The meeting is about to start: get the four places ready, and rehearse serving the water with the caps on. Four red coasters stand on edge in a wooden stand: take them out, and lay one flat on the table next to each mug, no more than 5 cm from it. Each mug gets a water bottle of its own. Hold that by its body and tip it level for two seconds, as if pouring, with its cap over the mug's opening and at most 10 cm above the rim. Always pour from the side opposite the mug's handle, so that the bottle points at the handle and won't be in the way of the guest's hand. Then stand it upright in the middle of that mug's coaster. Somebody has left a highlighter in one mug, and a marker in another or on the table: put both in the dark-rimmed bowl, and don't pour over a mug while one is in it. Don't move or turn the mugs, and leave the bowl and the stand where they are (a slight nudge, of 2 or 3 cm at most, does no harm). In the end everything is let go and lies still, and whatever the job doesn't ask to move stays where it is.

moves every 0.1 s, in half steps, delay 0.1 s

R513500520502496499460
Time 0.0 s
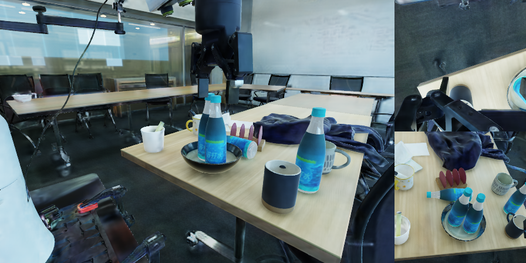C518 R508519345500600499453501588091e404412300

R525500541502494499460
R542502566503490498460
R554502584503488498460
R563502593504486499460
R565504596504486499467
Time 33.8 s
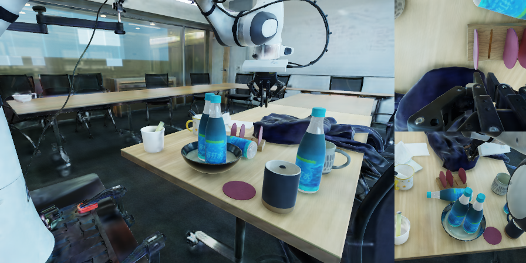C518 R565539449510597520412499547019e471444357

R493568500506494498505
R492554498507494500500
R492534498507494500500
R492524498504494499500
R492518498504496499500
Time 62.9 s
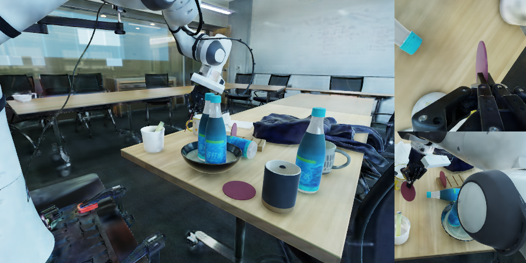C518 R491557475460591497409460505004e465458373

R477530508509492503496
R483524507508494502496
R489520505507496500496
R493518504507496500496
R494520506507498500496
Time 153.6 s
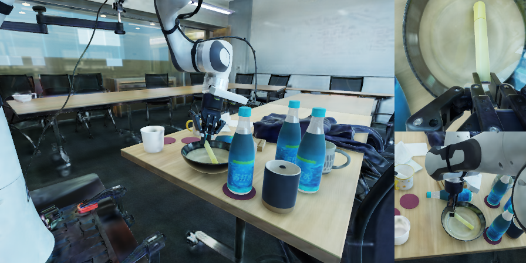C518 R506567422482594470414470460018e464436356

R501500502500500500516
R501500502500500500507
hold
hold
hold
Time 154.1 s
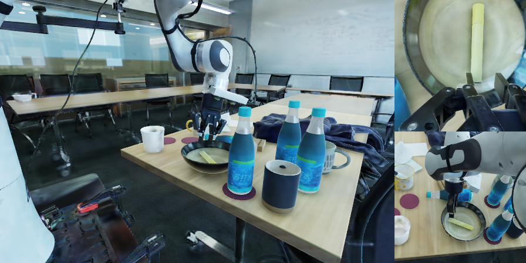C518 R506567422482594470414470460034e463436356

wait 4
R501480504
R503460508500502500500
R518432524499496498500
R531414539498490497500
R548424557497480495500
R561444565494472494500
R566468566492470496500
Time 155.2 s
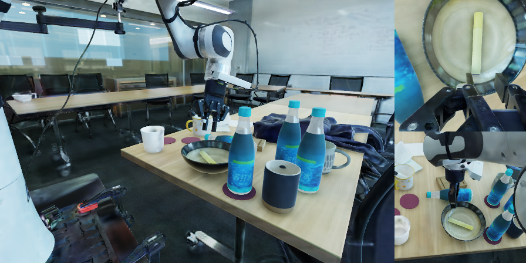C518 R511552427487593467415473455034e462436357

R574494571492468496540
R584514574491466497540
R580522569491470497540
R583532569491468497533
R584534567491468494523
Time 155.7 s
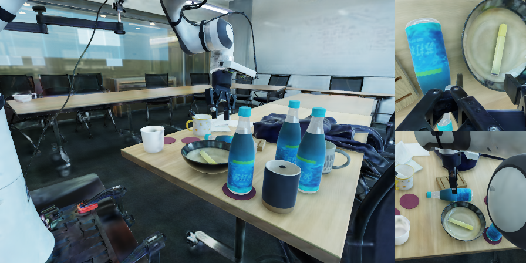C518 R523549436499592460423474442068e464445365

R575534561492470496513
R567540549492474496500
R557544538493478497500
R551544529493480497500
R542542522494482499500
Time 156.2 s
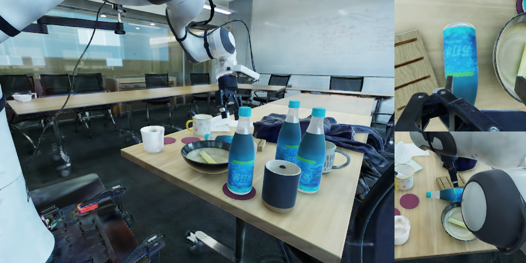C518 R534553443508590457431474433081e466458372

R531532518496486501500
R522530511498490501500
R516528506498494501500
R513530501
R512532499
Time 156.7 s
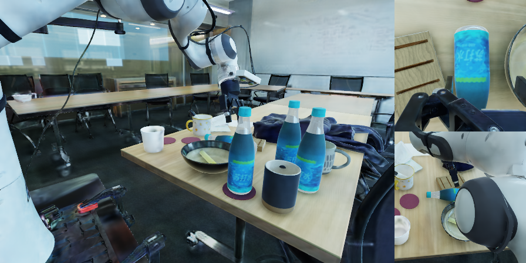C518 R536557444510589455433473431081e467464375

R509534499
R509532499
R508528502501494502500
R509526503503494501500
R509524503503494501500
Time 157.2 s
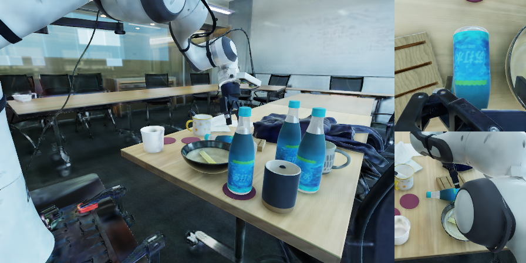C518 R537558443510588455433472431081e468465375

R509522503503494501500
R509522503503494501500
R508522504501494502500
R506520501
R506514501
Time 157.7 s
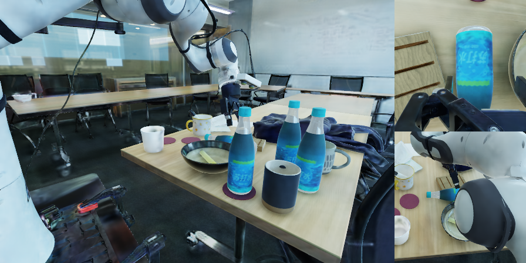C518 R537560443511589455434473430081e468465375

R504508502
hold
R501496502
R501496502
R501496502
R501496502
R499496503
hold
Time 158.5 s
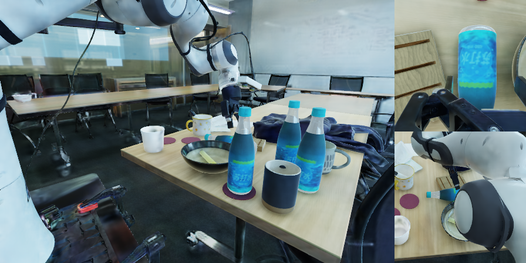C518 R538561443511589456435473429081e468466375

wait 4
R499518491
R500534483
R505550475
R506562469
R508562468
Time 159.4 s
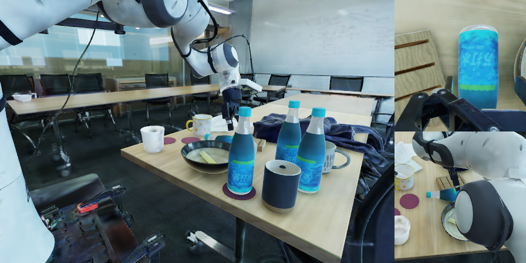C518 R538566441510589455435472429081e469467375

R506556469
R504544473
R502528482
R500522483
R500520486
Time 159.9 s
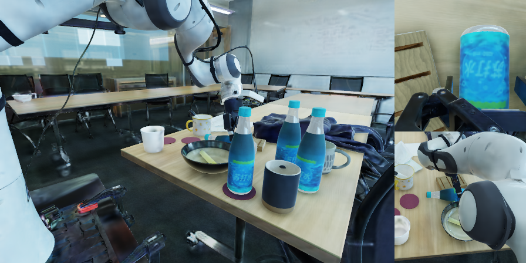C518 R539574438510589455436471429081e471468374

R502522484
R502522484
R503522483
R503524483
R502520484
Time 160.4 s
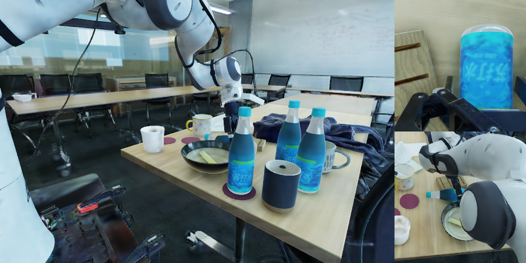C518 R540576437510589455437471428081e471468373

R501514487
R500510490
R500506493
R500506493
R500506493
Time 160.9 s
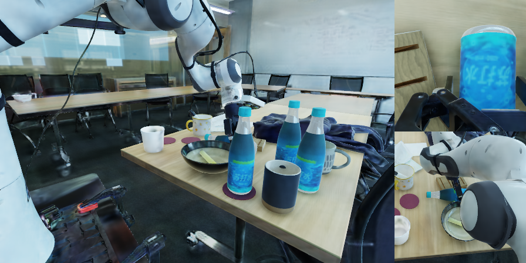C518 R540578436510589455436471428081e471468373

R499504491
R499500491
R498496494
R498492497
R499490498
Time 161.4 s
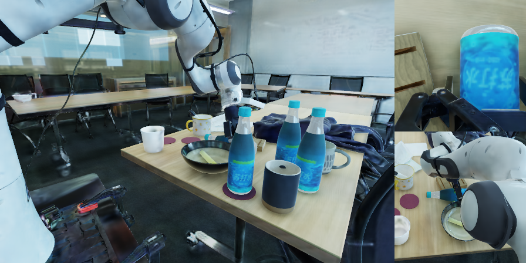C518 R540579435511589455435472429081e471468373

R499492498
hold
hold
hold
R501504502
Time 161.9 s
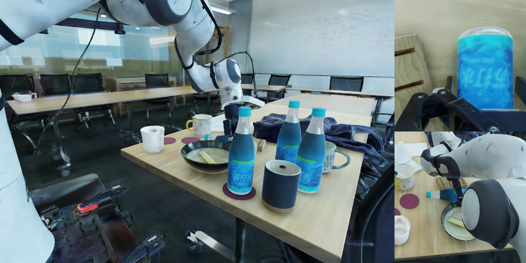C518 R540578435511589455435472429081e471466373

hold
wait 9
R501502502503500501460
R501502502503500501460
R500502500501500502460
R497502499500500500460
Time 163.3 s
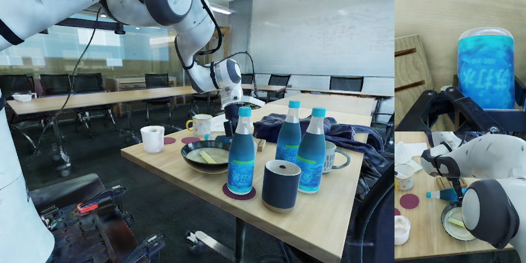C518 R540578435511589456435473429066e471466373

R497502499500500500460
R497502499500500500460
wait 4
R498482501
R499464506503498501490
R501432504
R499400503
R496406501
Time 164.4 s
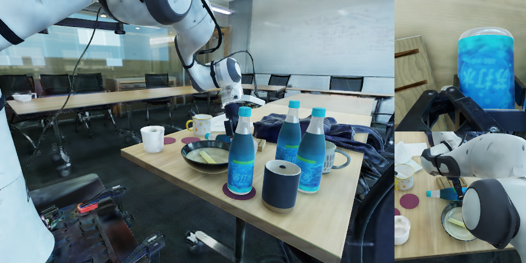C518 R541576436512589457435474429066e471466372

R491426494
R485454488496498505490
R483474485494498506490
R484482484494498506490
R487482487496498505490
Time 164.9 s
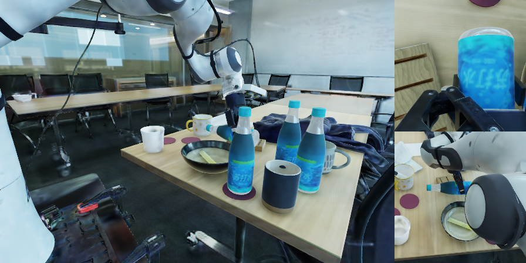C518 R542568437513590458435476428066e470461371

R489480491
R492480496
R495486496
R496494498
hold
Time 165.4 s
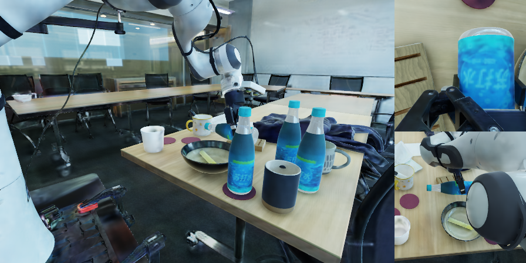C518 R540565436512589456436474428066e469459371

R500506500
R501506502
R502504503
R503502505
R503502505
R503502505
R503502505
R503502505
R503502505
R503502505
R503502505
R503502505
R502502503
R502502503
R502502503
hold
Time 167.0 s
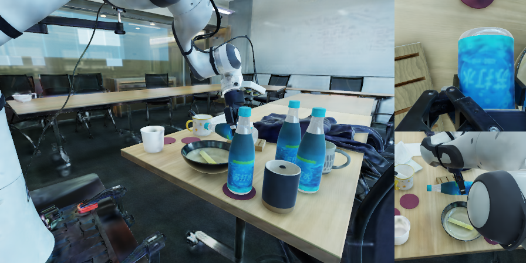C518 R540565435512589457436474428066e469459370

R485478496497504507490
R469454487495508511490
R444442475490512517490
R426436466485514520490
R414438459484514523490
R433452466487512516490
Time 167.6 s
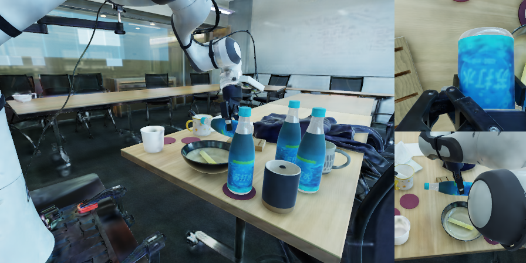C518 R533560434502588453434466433066e469457370

R429462463485512517490
R419468456483514518490
R406470450481516522490
R422474456482514517490
R420474453482514517490
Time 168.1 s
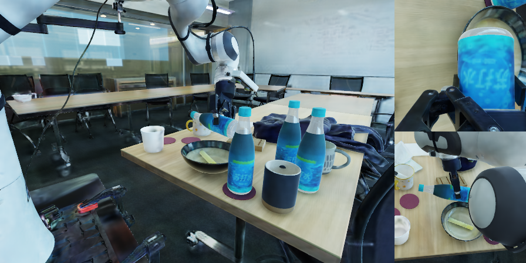C518 R520555430487584447435453440066e468455370

R413476450481516518490
R400476445480518521490
R419476451482514517490
R415476449481514515490
R411476447481514518490
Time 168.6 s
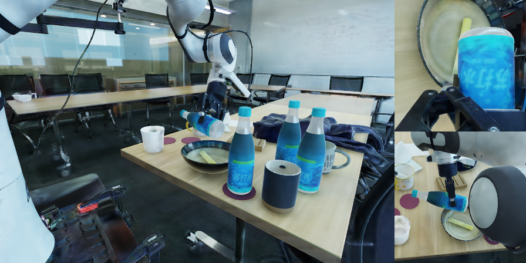C518 R506554425473577442437440450066e467454370

R399476443477516520490
R418476450480512516490
R415478449480512516490
R411476447478514517490
R401476444477516520490
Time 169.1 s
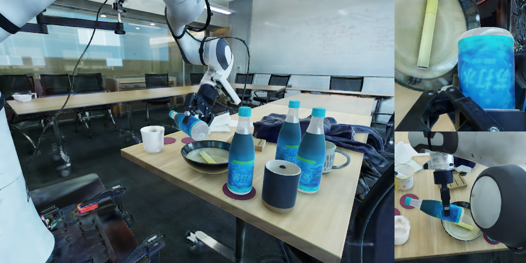C518 R490553420458566438443427461066e467454369

R419476448480512516490
R426476451480512513490
R433476454482510512490
R434476456482510512490
R440476458483508511490
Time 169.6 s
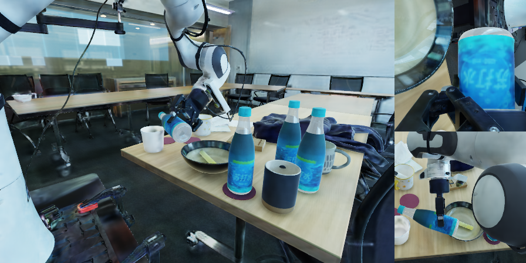C518 R477553415447556436450419471065e467453369

R451476460484506508490
R458476463486506505490
R465474466486506505490
R466474468488506503490
R469474468488504503490
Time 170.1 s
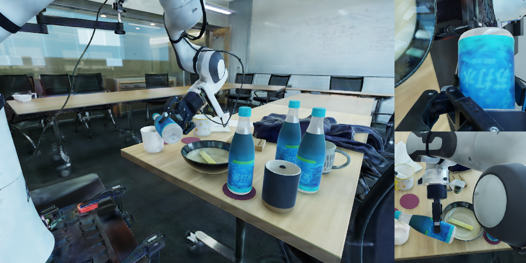C518 R471553413442550436453415476065e468453368

R469476468488504503490
R469476468488504503490
R473476470488504503490
R480476470489502502490
R484476472490502500490
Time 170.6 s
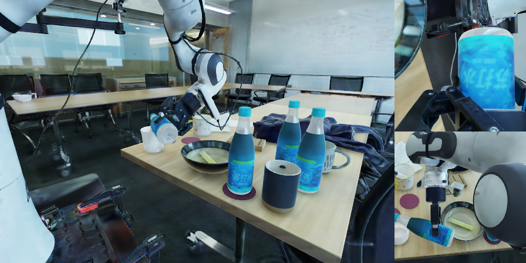C518 R468553412440547435455413478065e468453368

R488476475492502498490
R488476475492502498490
R488476475492502498490
R488480479493502500490
R493486486
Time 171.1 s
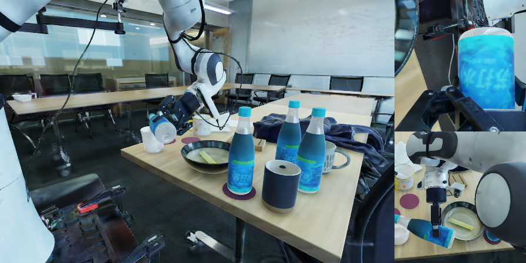C518 R467551410440546435455413481065e467452368

R496492493
R498498497
hold
R501504502
R502504503
